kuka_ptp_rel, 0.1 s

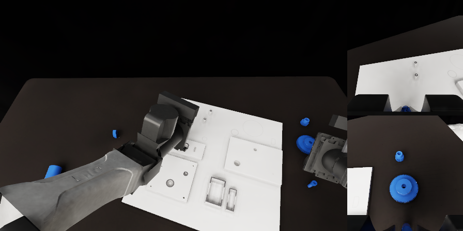R joints -22 102 56 1 0 0, 398 -412 29, 65 -27 -71, -38 -93 0, 36. L joints -33 126 81 19 0 0, 499 -65 44, 76 -48 -44, -53 -85 0, 11. Camera 175 -36 559, 59 0 -80, 0 -100 -1

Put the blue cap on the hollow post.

R: GRIP(35.5)
L: PTP_REL {A1 0.08, A2 0.16, A3 0.26, A4 -0.63, A5 0.36, A6 0.12}
L: GRIP(0.0)
